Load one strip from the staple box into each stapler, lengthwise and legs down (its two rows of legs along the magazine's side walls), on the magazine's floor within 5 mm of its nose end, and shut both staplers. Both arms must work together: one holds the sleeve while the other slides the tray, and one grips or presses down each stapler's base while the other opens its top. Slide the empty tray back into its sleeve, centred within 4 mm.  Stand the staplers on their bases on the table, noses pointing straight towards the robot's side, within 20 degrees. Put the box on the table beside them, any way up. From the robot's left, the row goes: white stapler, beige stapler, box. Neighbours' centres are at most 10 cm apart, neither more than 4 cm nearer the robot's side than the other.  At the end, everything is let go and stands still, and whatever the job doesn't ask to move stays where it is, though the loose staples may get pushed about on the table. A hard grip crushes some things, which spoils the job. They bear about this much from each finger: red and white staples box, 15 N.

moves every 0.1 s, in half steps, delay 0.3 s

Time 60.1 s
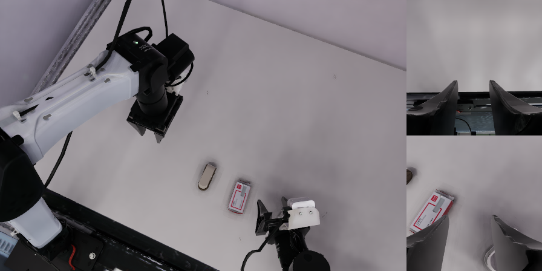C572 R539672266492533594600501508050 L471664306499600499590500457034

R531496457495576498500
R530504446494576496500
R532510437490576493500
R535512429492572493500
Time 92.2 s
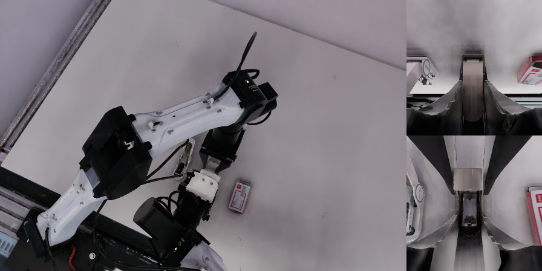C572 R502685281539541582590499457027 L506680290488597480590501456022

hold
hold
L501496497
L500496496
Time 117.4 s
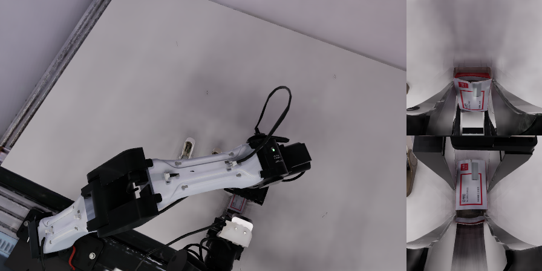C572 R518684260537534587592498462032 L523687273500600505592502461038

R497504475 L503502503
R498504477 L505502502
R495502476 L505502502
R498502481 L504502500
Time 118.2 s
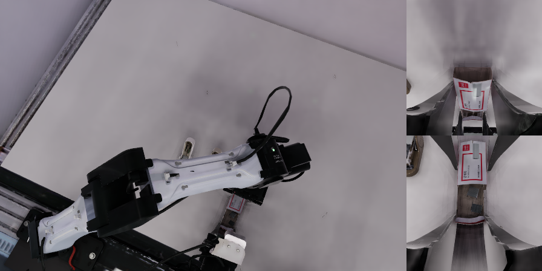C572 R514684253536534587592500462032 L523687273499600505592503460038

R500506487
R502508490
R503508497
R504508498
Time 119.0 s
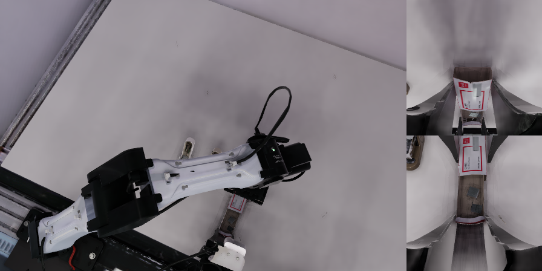C572 R513683250536534587592501461032 L523688273500600505592502460038

R504504498
R504502498
hold
hold
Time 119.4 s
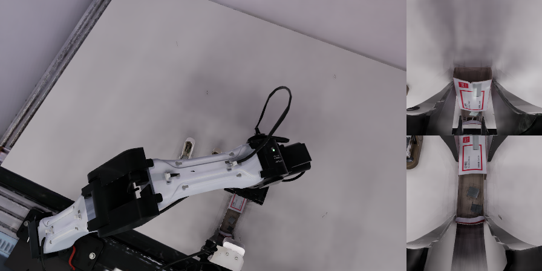C572 R513684250537534587592500461032 L523688273501600506592502460038

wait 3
R502502499497500499515 L497498499498500501517
R502502499498500501514 L497498499498500501517
R502502499498498501512 L497498499498500501514
L497500497
L497500497
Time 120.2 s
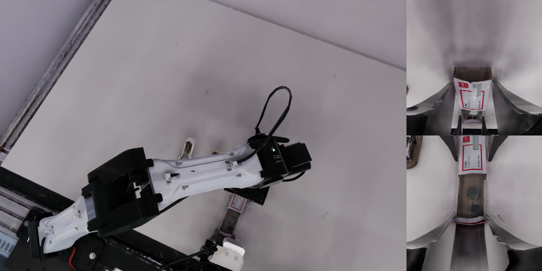C572 R513684250537534587592499461039 L524688273501600506592501460046

L497500497
L495500498
R496500486 L495486498
R489498476 L495470498
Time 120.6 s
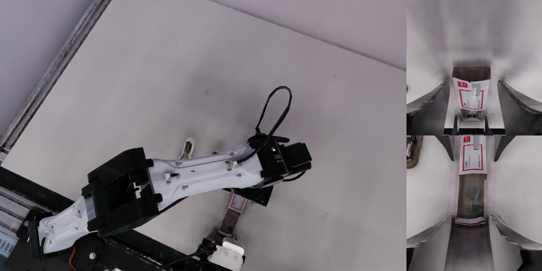C572 R513684250536534587592499462045 L524688273501600505592501460054

R481488465499502503500 L496448500
R476478458501504502500 L497430499
R477472460500508500500 L493426499
R488474459498510496500 L488430499
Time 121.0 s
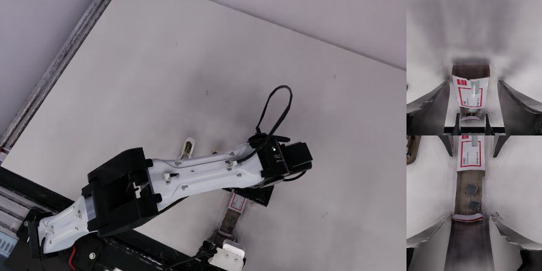C572 R513684249536534587593498462045 L524687273501600505592501460054

R507484468498510492500 L483450497501520506495
R515492480498508492500 L483468497501540506495
R516498488497506493500 L485484496502576510493
R510500493497504495500 L486496498503606512493
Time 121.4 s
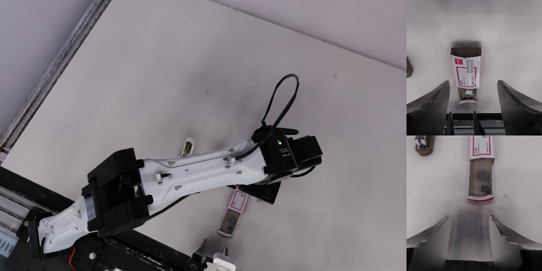C572 R507680243535535587592502462045 L526677274503600505592500460053

R506500495 L487502500506628513493
R503502497 L485504496507640515493
R501502497 L484500499506626513493
L489496505504608509493
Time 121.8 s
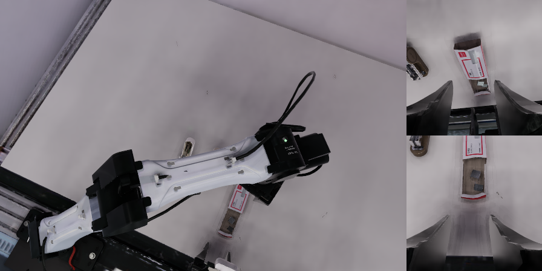C572 R508679241537534586592501460045 L525674274503600505576502435044

L490498507503576503493
L491498504504554498493
L489498496503542488493
L492490488503538477493
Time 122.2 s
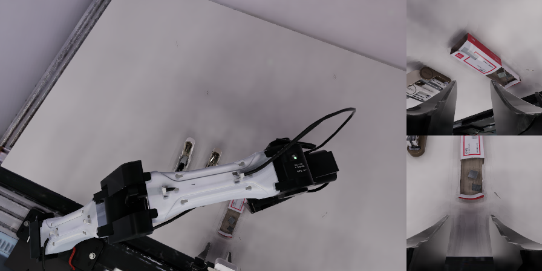C572 R509680241539534586591499459045 L524674272501600505529504404035

L501468482500540462493
L519452480502544451493
L526456475499546445493
L525468473496548449493
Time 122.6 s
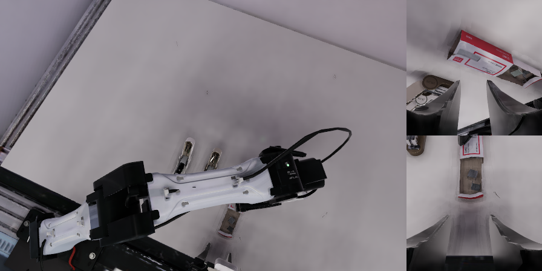C572 R509680241539534586591499459045 L519680272498600504510504401026

L521478475495546452500
L523480478493546452500
L522478477491546451500
L521474475488546450500
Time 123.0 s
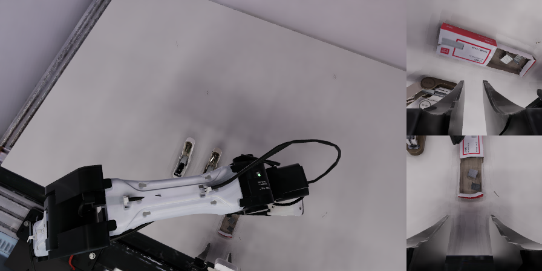C572 R509680241539534586591499459045 L517677268516599500491502400017

L522474470487548449500
L520474471486548449500
L519476474485546452500
L518476472483546453500
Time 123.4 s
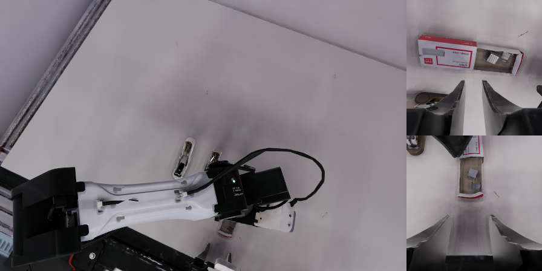C572 R509680241539534586591499459045 L516678264530595490472498404016

L515476471481546454500
L512476468479546455500
L513478472483540459500
L513482476486534465500
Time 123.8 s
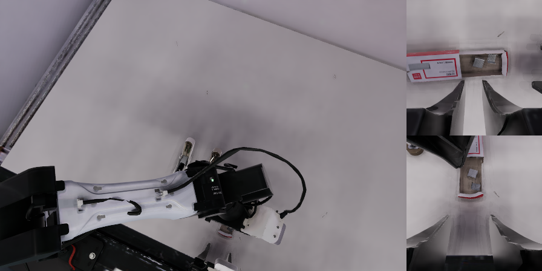C572 R509680241539534586591499459045 L516679260540588475454496411016

L514480483490524469500
L512484488493518475500
L510490493495512480500
L509494496497508484500
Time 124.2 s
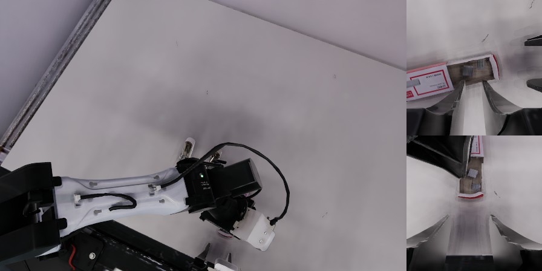C572 R509680241539534586591499459045 L516680257544582462441494419016

L507498497498506486500
L503498497497504488500
L503496497497504488500
L503494497498504490500
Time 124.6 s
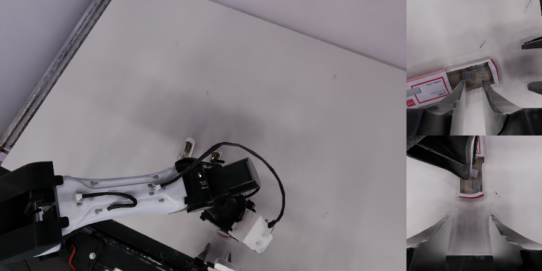C572 R508680241539534586591499459045 L517680255546578458437496423016

L503492497498504490500
L501492497498504490500
L501492497498504490500
L501492497497504493500
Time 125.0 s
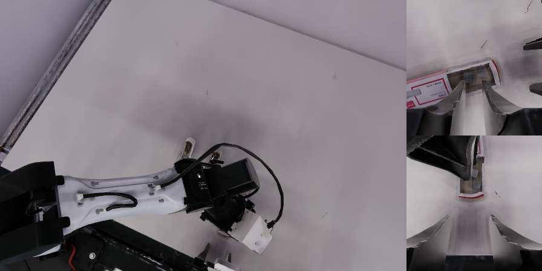C572 R508680241539534586591499459045 L517681255547578458437497423016

L504488500498502492500
L507484501498502492500
L504488500
L502492499
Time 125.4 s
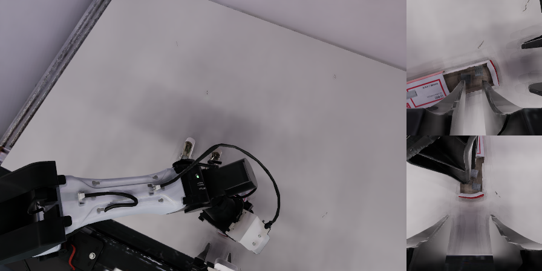C572 R508680241539534586591499459045 L516682255547577457436496423016

hold
L496504500
L496504500
L496504502
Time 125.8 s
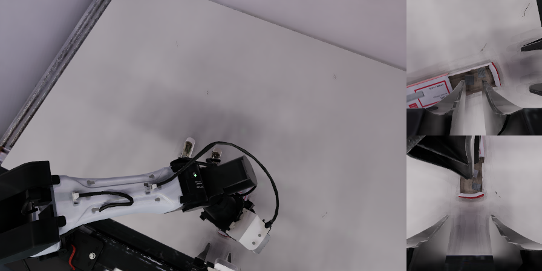C572 R508680241539534586591499459045 L518679255550574456435499424016

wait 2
L501506502
L504510505501502502500
L504512505
L507516506
L509520505502504504500
L509522505
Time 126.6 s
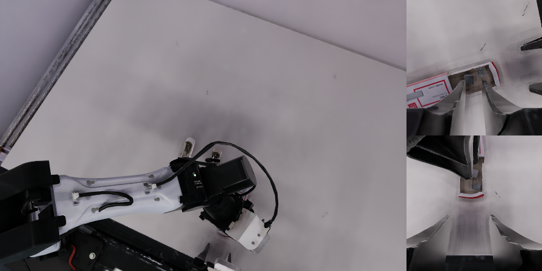C572 R508680241539534586591499459045 L517680255550575456435499424016

L509524505
L511520504
L511514504
L511512504
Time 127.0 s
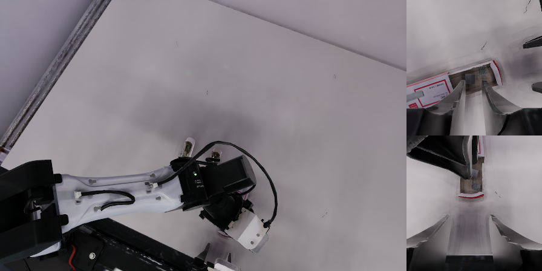C572 R508680241539534586591499459045 L517681256549575456434499425016

L511510504
L511510504
L511510504
L510510502
L507504501
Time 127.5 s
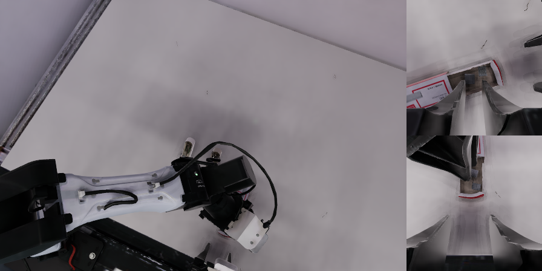C572 R508680241539534586591499459045 L517682256549575456433499425016

L504500500
L504496500
hold
hold
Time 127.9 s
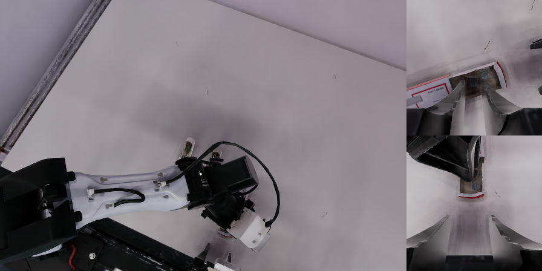C572 R508680241539534586591499459045 L518683256548576455433498426016

hold
hold
hold
L499506498
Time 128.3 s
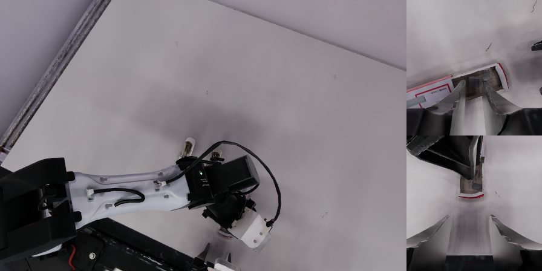C572 R508680241539534586591499459045 L519683256548575456433499426016

L498508496498498501500
L498512496
L498516496
L496520495
L493522494
L490520493
L489518494
L486518493
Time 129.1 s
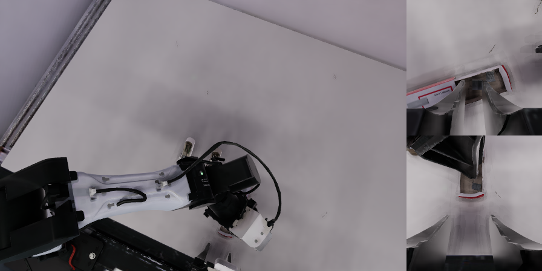C572 R508680241539534586591499459045 L520683257549575456433500426016

L485518491498500505500
L486516493498500505500
L484514494498500505500
L484514494499498507500
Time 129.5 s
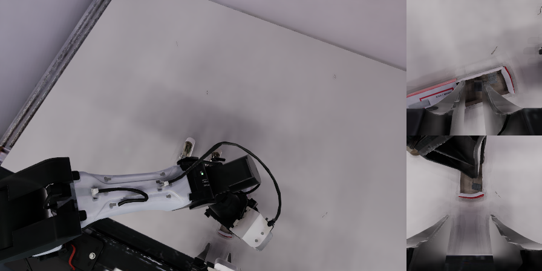C572 R508680241539534586591499459045 L521684257550575456433501425016

L485514496499498507500
L483514497500498509500
L482514499500498509500
L482514499500500509500
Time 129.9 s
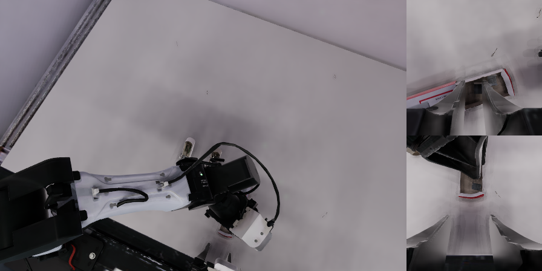C572 R508680241539534586591499459045 L521684256551573455433501425016

L482514499500500509500
L481514498502500508500
L484506499501500506500
L487498500
L487492500
L487488500
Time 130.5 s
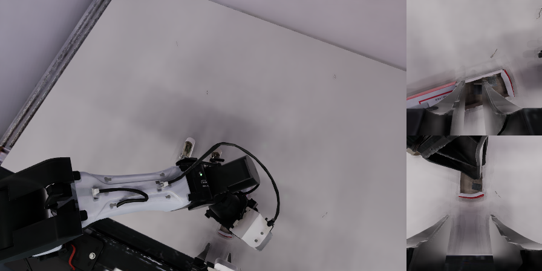C572 R508680241539534586591499459045 L521684256552573455434501425016

L484484499502500508500
L482482499501500511500
L484480499502500508500
L487480501502500508500
L492480502
L495480503
L497480503
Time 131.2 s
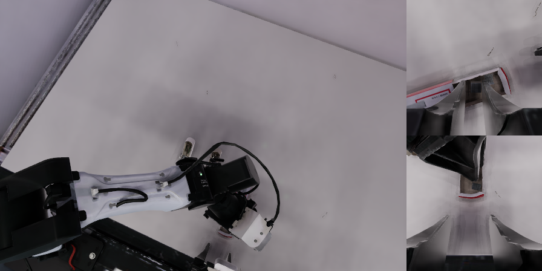C572 R508680241539534586591499459045 L520684256550574454434499425016

L508474507505500496500
L515472509505500491500
L519472509507500490500
L519474507506500489500
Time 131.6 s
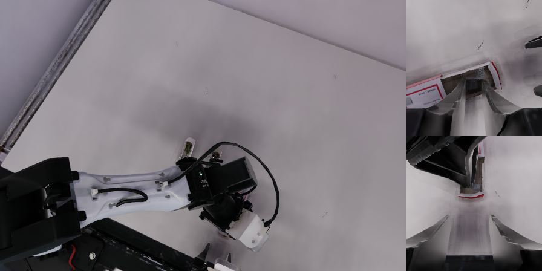C572 R508680241539534586591499459045 L517685255545576453434494425016

L516476506505500491500
L511484504503500492500
L508494503
hold
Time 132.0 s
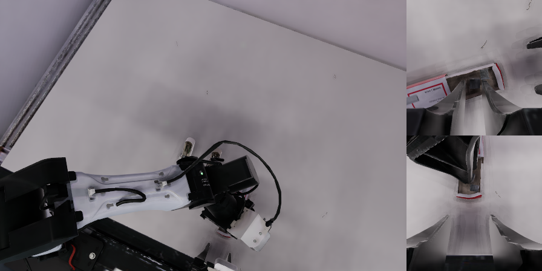C572 R508680241539534586591499459045 L517683256546576455434495425016

L503504501
L502504499
L500504500
L499504498
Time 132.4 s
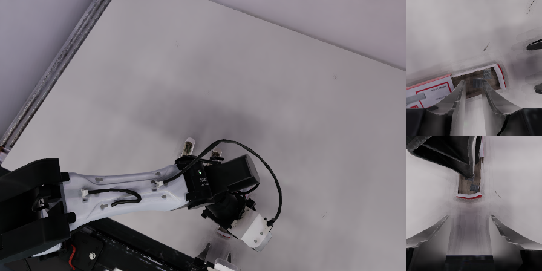C572 R508680241539534586591499459045 L518681256548576455434498425016

L497506499
L495506498
L495506498
L495506498
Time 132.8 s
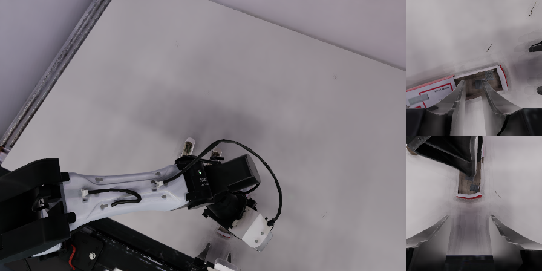C572 R508680241539534586591499459045 L519681256549575456434499425016

L490508493
L486508489
L488508488
L490504492
L496498495
L497500497
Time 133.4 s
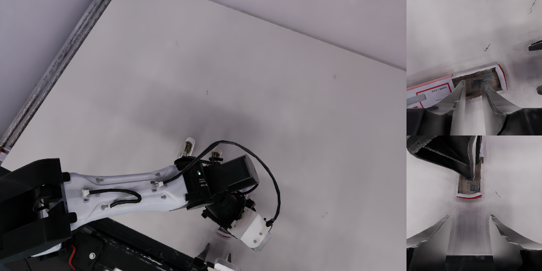C572 R508680241539534586591499459045 L518682256548575456434498425016

L499502498
hold
hold
hold
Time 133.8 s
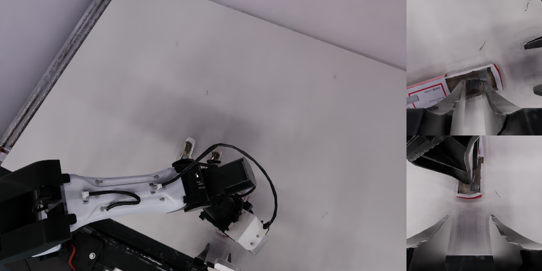C572 R508680241539534586591499459045 L517683255548575455434498425016

hold
hold
hold
hold
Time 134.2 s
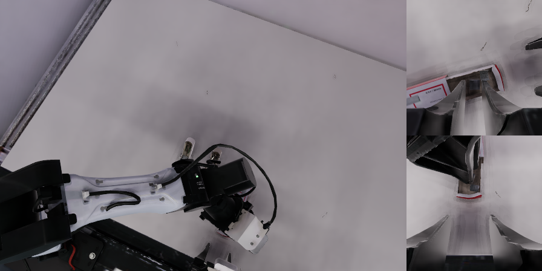C572 R508680241539534586591499459045 L517683255549575455434499425016

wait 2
L501502497498498501500
L503506497498496501500
L504508498
L504512498
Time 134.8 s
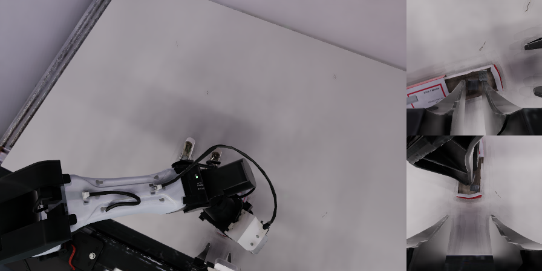C572 R508680241539534586591499459045 L517683255549575456434498425016

L503512501
L501516502
L500516500
L500514500
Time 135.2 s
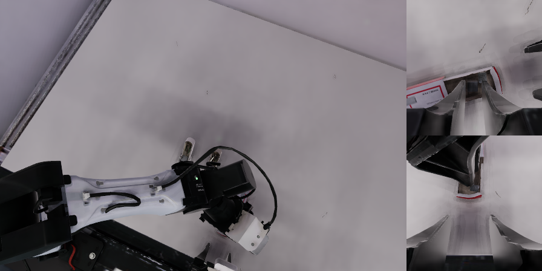C572 R508680241539534586591499459045 L518684254549575456435498424016

L500514500
L500514500
L498514501
L497514499
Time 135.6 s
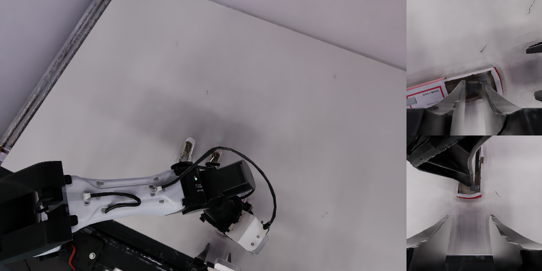C572 R508680241539534586591499459045 L518684254550575456435499424016

L497514499
L497514499
L497512499
L497512499
L498508501
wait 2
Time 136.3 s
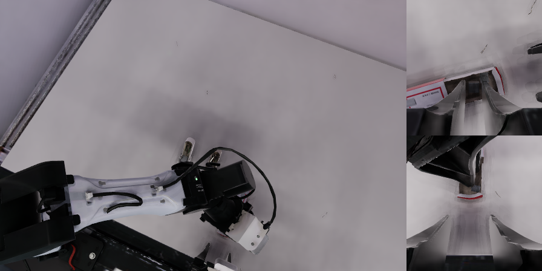C572 R508680241539534586591499459045 L518685255550575456435498424016

hold
L500500500500500500485
L500500500500500500485
L500500500500500500490
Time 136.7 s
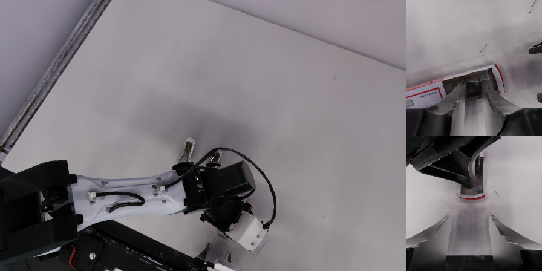C572 R508680241539534586591499459045 L518685254549575456435498424016

L500500500500500500490
L500500500500500500490
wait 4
L503488501501500497490
L505476502502500495490
L503458503502500495490
L502440504502500495490
L497428508502498495490
L496418515505496496490
L489424529508494498490
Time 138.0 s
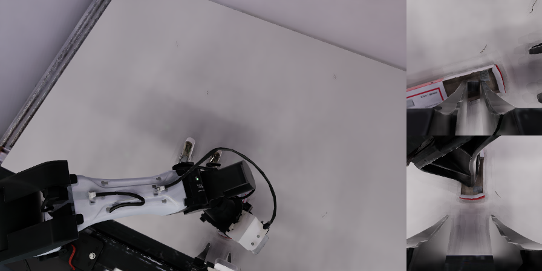C572 R508680241539534586591499459045 L517685254549575456435497424011

L479438540510492502490
L459454559514486511490
L444462574518484516490
L450464565517488514490
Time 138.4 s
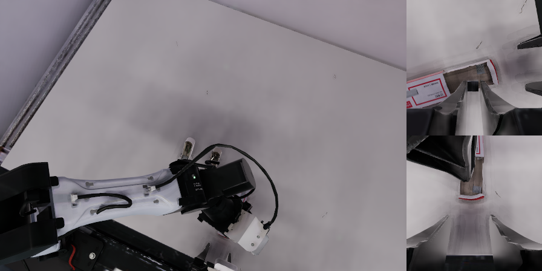C572 R508680241539534586591499459045 L516680255548576457436497423011

L450460567519488513490
L447462571520488515490
L443462572521488517490
L439462579520486519490
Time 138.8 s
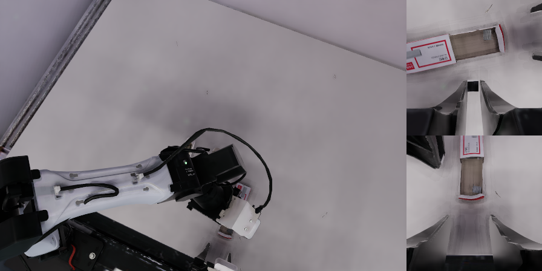C572 R508680241539534586591499459045 L508679263543583465443495418011

L437462578520486519490
L439462572517488518490
L442464566517488518490
L451464556514490516490
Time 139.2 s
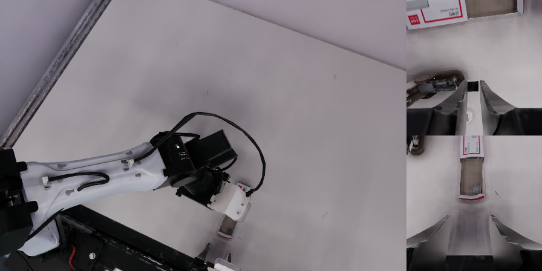C572 R508680241539534586591499459045 L500678273536589474449496414011

L458464548513492514490
L468468537510496508490
L473472532510496507490
L476476529509498505490
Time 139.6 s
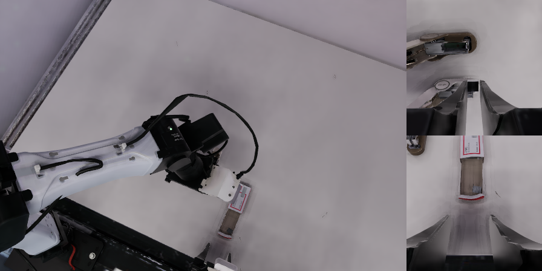C572 R508680241539534586591499459045 L493678281529594481455496411011

L478476528507498506490
L484476523506498504490
L490482516
L494488511
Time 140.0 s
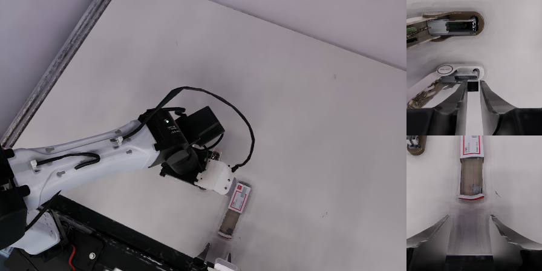C572 R508680241539534586591499459045 L489677285524596485458496409011

L494494511
L496500511
L495500509
L495500509
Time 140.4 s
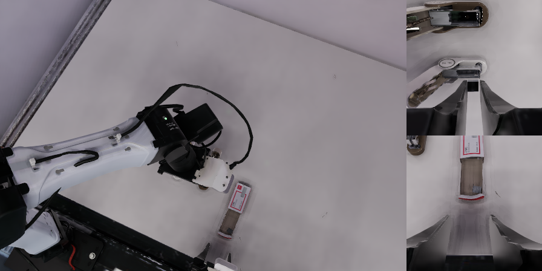C572 R508680241539534586591499459045 L488677287523596486459497409011

L493500508
L490498507
L490498507
L490498507
L491498504
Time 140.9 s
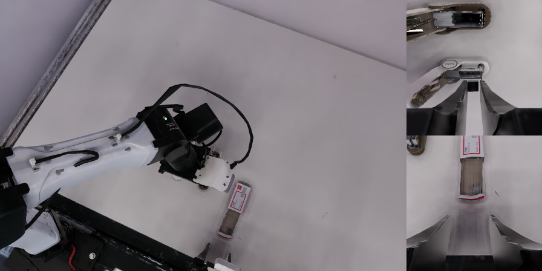C572 R508680241539534586591499459045 L488677287524596487459498409011

L494498501
L495498498
L497498499
L497496499
L497496499
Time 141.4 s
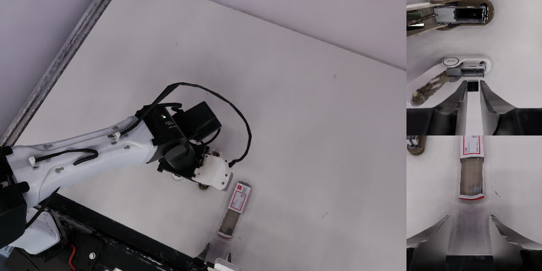C572 R508680241539534586591499459045 L488677288523596487459498409011

L497496499
L499496498
hold
hold
hold
